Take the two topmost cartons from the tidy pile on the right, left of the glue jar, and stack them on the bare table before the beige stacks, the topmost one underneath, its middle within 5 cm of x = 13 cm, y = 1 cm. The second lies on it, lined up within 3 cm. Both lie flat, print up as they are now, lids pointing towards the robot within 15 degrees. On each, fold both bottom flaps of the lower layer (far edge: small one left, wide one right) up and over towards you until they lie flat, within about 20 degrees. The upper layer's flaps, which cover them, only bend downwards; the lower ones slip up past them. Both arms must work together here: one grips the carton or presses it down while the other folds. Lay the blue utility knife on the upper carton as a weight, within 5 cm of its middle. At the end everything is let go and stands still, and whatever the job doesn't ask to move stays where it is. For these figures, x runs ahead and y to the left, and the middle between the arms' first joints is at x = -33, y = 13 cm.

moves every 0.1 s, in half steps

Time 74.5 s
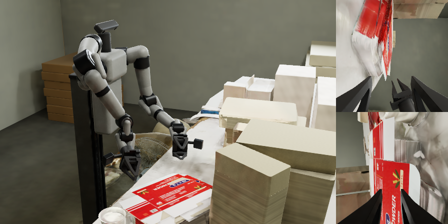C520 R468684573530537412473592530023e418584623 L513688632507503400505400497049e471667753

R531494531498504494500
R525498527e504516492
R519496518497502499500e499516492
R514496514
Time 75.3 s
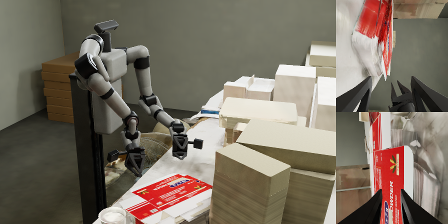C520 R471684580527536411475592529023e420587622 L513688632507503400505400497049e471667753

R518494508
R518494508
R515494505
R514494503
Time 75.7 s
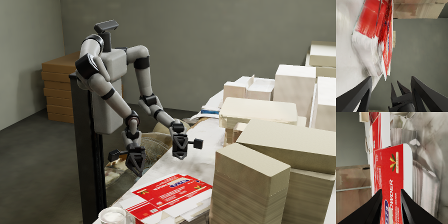C520 R471685581527535410475592529023e420588622 L513688632507503400505400497049e471667753

R513492502
R513492502
R511494502
R507496502
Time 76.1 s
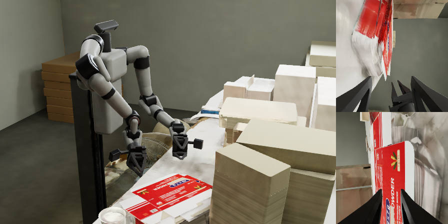C520 R473684581527535410476593529023e421588622 L513688632507503400505400497049e471667753

R504498501
hold
hold
R501522502
R499546504
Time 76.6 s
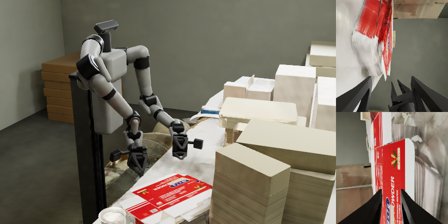C520 R473684581527535410476593528023e421588622 L513688632507503400505400497049e471667753

R501556502
R501550496
R519524476
R530510466
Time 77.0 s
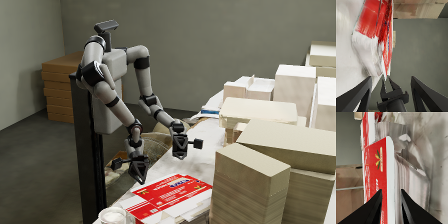C520 R474693580527535410475593528023e426595621 L513688632507503400505400497049e471667753

R524488472
R516472486
R517454483
R523440470
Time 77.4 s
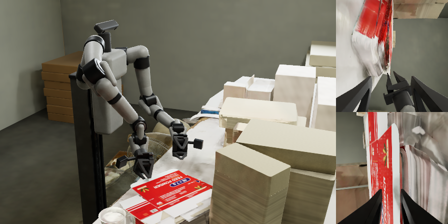C520 R480687576528535411476593529023e427592622 L513688632507503400505400497049e471667753

R512456474497502499477
R502480487499502498477
R494492494501500502489
R492486495
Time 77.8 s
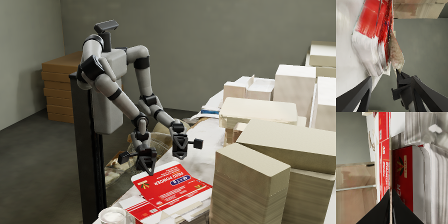C520 R483682574528534410477593528002e426589623 L513688632507503400505400497049e471667753

R494488496
R494496494
R490502495
R490504495
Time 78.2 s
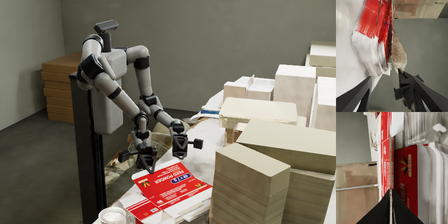C520 R483681574528534410477593528002e425588623 L513688632507503400505400497049e471667753

R490504495
R490502495
R492502496
hold
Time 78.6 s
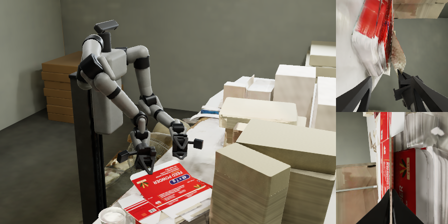C520 R482681573528535410476593529002e425588623 L513688632507503400505400497049e471667753

hold
hold
R499496515
R496490529
R494490547500492500499
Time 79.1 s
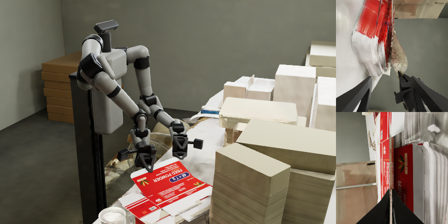C520 R482681576528536411476593529002e424588623 L513688632507503400505400497049e471667753

R491492552497486499499
R490494559497482499499
R493494564497478499499
R498494537499486498499
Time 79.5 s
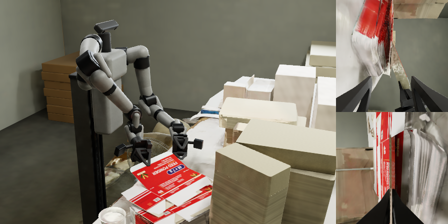C520 R479681590539536415471592526002e421585623 L513688632507503400505400497049e471667753

R500494530499488496499
R500492536497486497499
R495498544499486498499
R500496523499492498499
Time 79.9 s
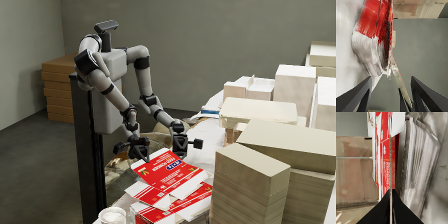C520 R478681596546536419469592523002e419584623 L513688632507503400505400497049e471667753

R504492516499494496499
R503494520497492497499e485506495
R500498523499492498499e485506495
R495502517500496500499
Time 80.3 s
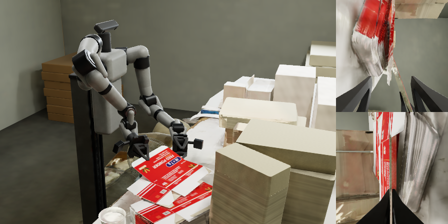C520 R478680600551536421469592522002e417584623 L513688632507503400505400497049e471667753

R498498511500496500499
R500498513497494499499
R498498511
R498498511499496498499
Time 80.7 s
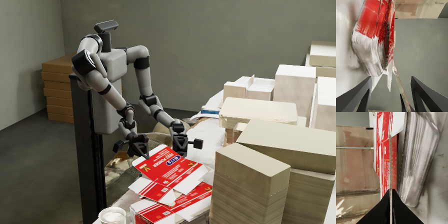C520 R478680603553535423468593520002e417584623 L513688632507503400505400497049e471667753

R500498513
R498500507
R501498504
R503496501
R503496501
hold
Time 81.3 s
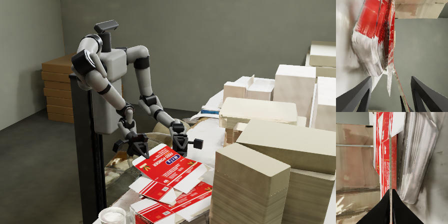C520 R478680604554535424468593520002e417584623 L513688632507503400505400497049e471667753

hold
hold
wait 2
L498502488
L498502477500502500500
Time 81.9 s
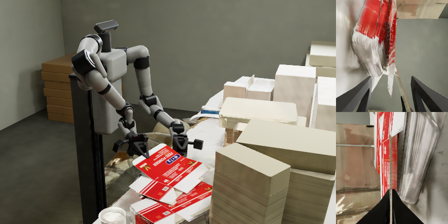C520 R478680604554535423469593520002e417584623 L513689631507504400506400497049e471667752

L497500469500504500500
L497494480
L496494478
L497500474
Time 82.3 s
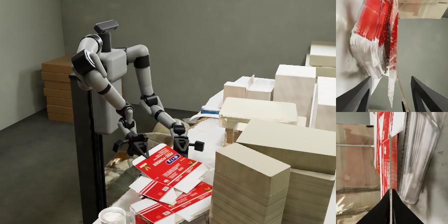C520 R478680604554535423469593520002e417584623 L514689627506504400506400496049e472666748

L497498467
L496492478
L496494478
L497500474
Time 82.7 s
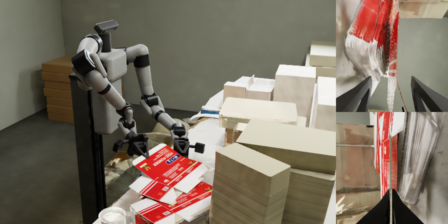C520 R478680604554535423469593520002e417584623 L514689623506504400506400496049e473664744

L497500467
L498492477
L498492490497500499460
L499498498499500498460
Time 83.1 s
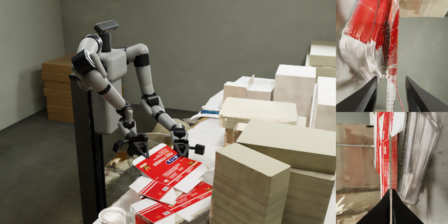C520 R478680604554535423468593520002e417584623 L513688619505503400506400497025e474663740

L500500500499500498466
L498504501500500500486
L499508503500500500491
L499508503500500500491
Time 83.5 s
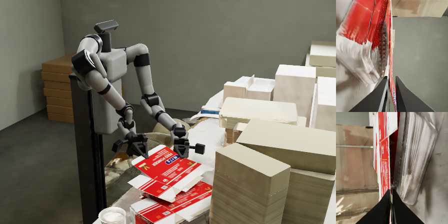C520 R477680604554535423468593520003e417584623 L513687618505502400506400498010e474663740

L499508503500500500491
R499500504500498500528 L499508503
R496498508500498500528 L499506503
R491494516500500500519 L499506503502500499495
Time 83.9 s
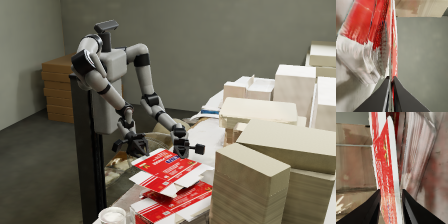C520 R477680605554535424468593520028e416584623 L513688618505502400505400498005e474663740

R488486519
R487484522
R486484520
R486484520
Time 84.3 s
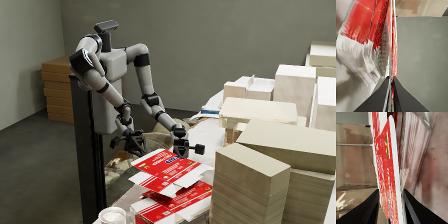C520 R474678610554536424468592521029e414583623 L513688618505502400505400498005e474663740

R494480519502502499540 L497494510498500494496
R500478517504504501540e480498497 L495490521497500491496
R501480515504506501540e482500496 L497480527494498489500
R493488515507506502524 L494480525492498490500
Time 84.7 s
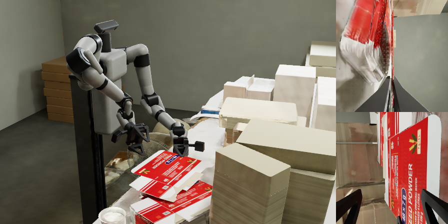C520 R476673613554536424471593523073e412582623 L513688622505503400499400497003e474664744

R487494517506506504512 L492480524492500490500
R492490513506506504500 L495480521493500492498
R505482513507506502500 L497480520491498493498
R509478514509508501500 L494480519490498491498
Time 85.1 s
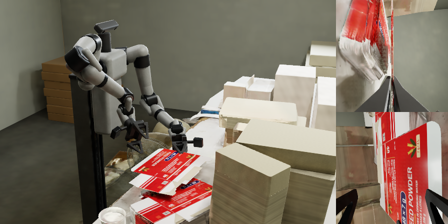C520 R474671616550541423469591529084e411581623 L512686627506499400492400500003e473666750

R510480516509508501500 L495482521490500491498
R508482516510508503500 L497482520490500491498
R508482516510508503500 L497478522490498491498
R509480518509508501500 L497478520493498492498
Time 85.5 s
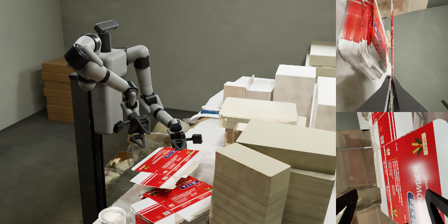C520 R476667620544547424471588538084e411578624 L512684632507495400483401504003e471667756

R509480518509508501500 L496482518493498492498
R511480517509506501500 L499484520490498491498
R513478519509506501500e509474514 L497484520490500491498
R512480521511506502500e512472515 L497486520490500491498
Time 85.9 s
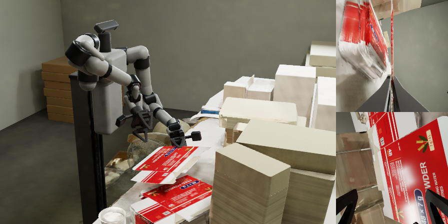C520 R478662623540552425474585545084e411575625 L511683637507491401476403507003e470667761

R513480519511508500500 L500482519490498491498
R508484516510508503500 L500482519491498493498
R514482516509506501500 L500482519490498491498
R517482517509508501500 L503484520490498491498
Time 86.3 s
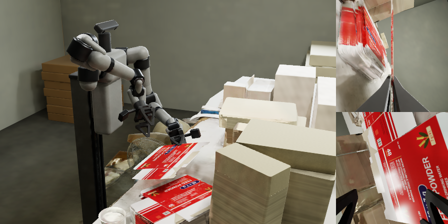C520 R480659627535558427476581553084e413572627 L511682641507487401469405510003e469667765

R513484519511508502500 L504484522490498491498
R516482520509506501500 L504484522490496491498
R515482518509508501500e514480516 L506482521490496491498
R513486519509506501500e516480515 L505484519490498491498
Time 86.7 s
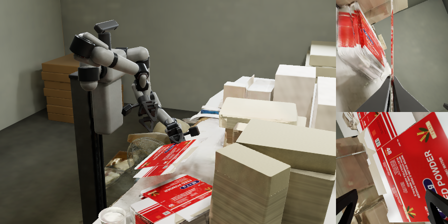C520 R482655630531563429479578559084e415570628 L510682644508483402464408513003e468667768

R518486519509506501500 L507484521490498491498
R514496521512508504500 L510482522490496491498
R522494524511508502500 L508482523490496491498
R522492524511506500500 L507484521490496491498
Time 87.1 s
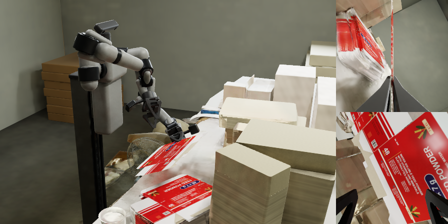C520 R486653634526568432482573566084e418567630 L511681649508478403456411516003e467667771

R522492524511506500500 L506484521490498491498
R521490522511508500500 L506482521490498491498
R514494516507506502500 L508484516494498494498
R514496516507504502500 L507484514494496494498
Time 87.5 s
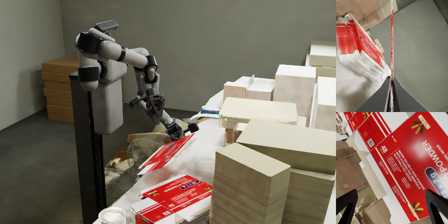C520 R489651638523572435485569571084e421566632 L511680652507475403452414518003e466667774

R518496519509506501500 L506482517490496491498
R523492523511508500500 L507482521490498491498
R522494524511508500500 L508484523492498490498
R523492523509506501500 L508482523490496491498
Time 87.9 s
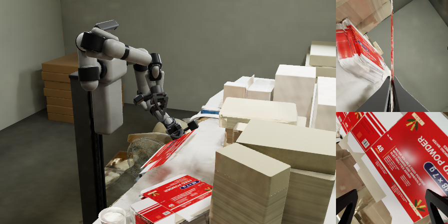C520 R493650642519577439488563576084e425566633 L512679656507471404446419520003e465667776

R522492524509506501500 L506482521490496491498
R515494518506504500500 L504486516494498494498
R514494516506506500500 L506484517494498494498
R519494518509508501500e518492515 L509482518490498491498
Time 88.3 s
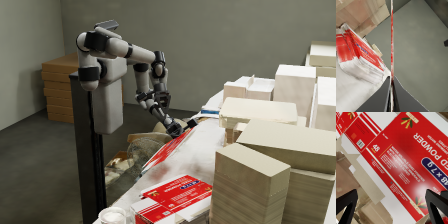C520 R495649645516580442491560580084e427566634 L512679659507469405442421522003e464667778

R525490523509508501500e523490517 L507484521490498489498
R522492526511506500500 L506488523492496490498
R520494527511506500500 L506490523493496492498
R522494526511508500500 L504486522490498491498
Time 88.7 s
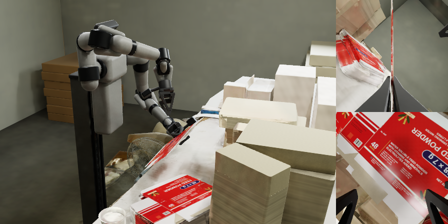C520 R500647649513583446496555584084e431564637 L512678663506464407436427524003e463667781

R514498521509504501500 L505484515493498492498
R516496520509504501500 L508484516494498494498
R516496522510508503500 L507484519493498492498
R522494526511508502500 L506484523490498489498
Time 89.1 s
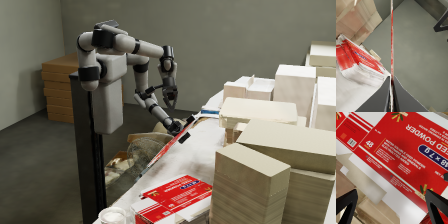C520 R503645653510587451500549587084e434564638 L513677667504461408432432525003e462666782

R520494527511506502500 L504484522490498489498
R522494524511506500500 L506486521492496490498
R520496525509506501500 L506488523493496492498
R511500517507504502500 L504486518494498494498
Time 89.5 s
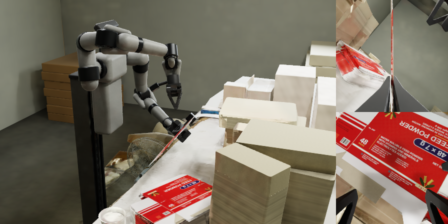C520 R507644656509589456504544590084e437564640 L513676670504458409427437526003e461666784

R513500519507506502500 L505486515493498492498
R516498522510508503500e518498515 L505484519492498490498
R522494524511508502500 L506486523492498490498
R520494525511506502500 L506488523492498490498
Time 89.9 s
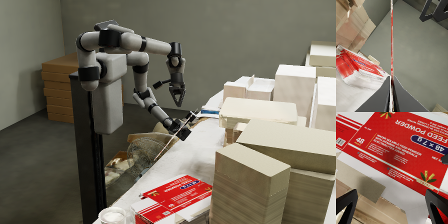C520 R510642660505592461509539592084e440564642 L513675674502455411423442528003e460666785

R518496525511506500500 L505486519492498490498
R518496525509504501500 L505488519493496492498
R514498522510504503500 L504492518494498494498
R514498521509504501500 L504492511494498496498
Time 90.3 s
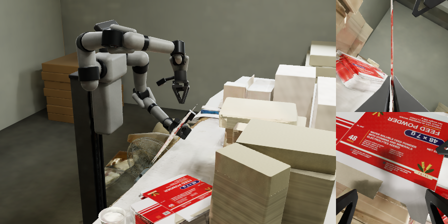C520 R514641663505594466512533593084e443565643 L513675677500452412420447528003e459666786

R511500517507504502500 L506492506
R510500516505504502500 L505492502
R509500514505504502500e512496515 L505492502
R509500514505504502500e510496516 L505492502
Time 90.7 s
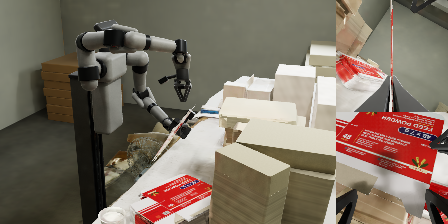C520 R516640666503595469515530594084e445565645 L513674678500452412419448528003e459666786

R507498514 L505492502
R505502513505502502500 L503492501
R506500511505502502500 L503496501
R506500511504502501500 L503498501
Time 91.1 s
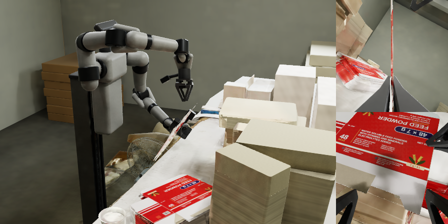C520 R518639667502596472517528594084e446565646 L513674678500452413419448528003e459666786

R506502511504502501500
R505500515505502502500
R507500514507502502500
R507500512
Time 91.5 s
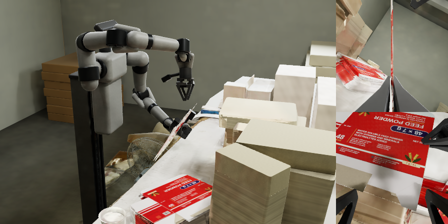C520 R519639669502596474519525595084e447565647 L514674678500451413419449529003e459666786

R506502511504502501500
R507502512505504502500
R507500512505504502500e509498514
R505502509e506496511
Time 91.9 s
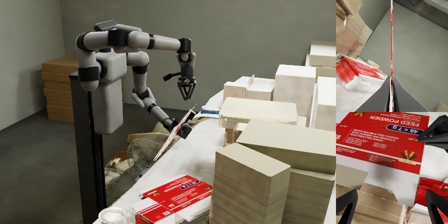C520 R520638670501597476521523595084e448565648 L514674678500451413419449529003e459666786

R500502506
R498504505
R498504505
R498504505
R498504505
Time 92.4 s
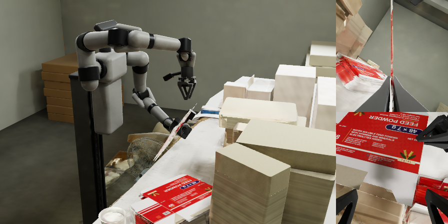C520 R520638671501597476521523595084e448565648 L514674678500451413419449529003e459666786

R499504503
hold
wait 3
R518512481505498502500
R539524460508498505500
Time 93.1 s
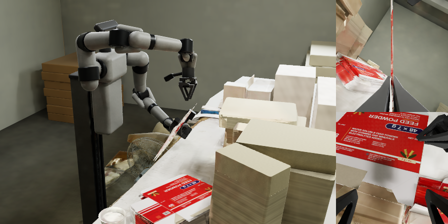C520 R523639668500598478520521596084e450566649 L514674678500451413419449529003e459666786

R535526462508500505500
R524524483504500505500
R526518497500498506500
R530516495
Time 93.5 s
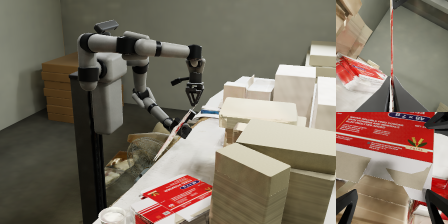C520 R529643664496598482520519596084e456573650 L514674678500451413419449529003e459666786

R528522494500500506500
R515524488507504502500e519518510
R503526484513508500500e498512490
R481516483514508497500
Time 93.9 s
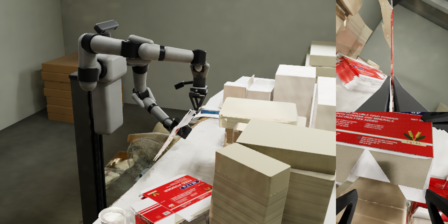C520 R531648663495599488522513597084e459576651 L514674678500451413419449529003e459666786

R465506479514510497500
R454496489509516497500
R449490495502520499500
R446496498498518494500
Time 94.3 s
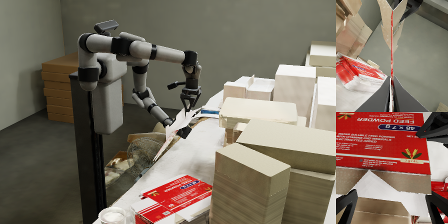C520 R523648664495600495530507595084e451573644 L513674678500451413419448529003e459666786

R451502501497516486500
R458514502499514479500
R467522501499512475500
R474534499500508470500
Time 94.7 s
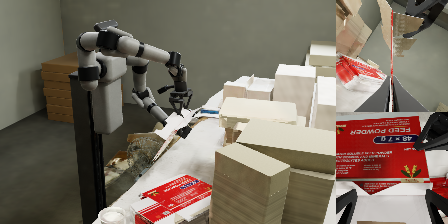C520 R515652666507600495540502591084e439566639 L514674678500451413419448529003e459666786

R481540500501506468500
R492538496502502470500
R501534496502500471500
R509532495499496473500
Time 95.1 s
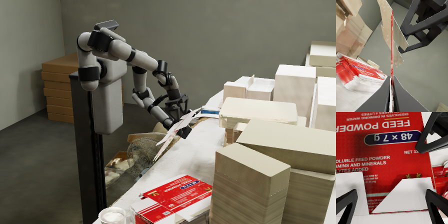C520 R514660666531595495541491591084e430566636 L514674678500451413419448529003e459666786

R505536496496492476500
R479494506501492497500
R456452514509496518500
R474450505505498513500 L497496499
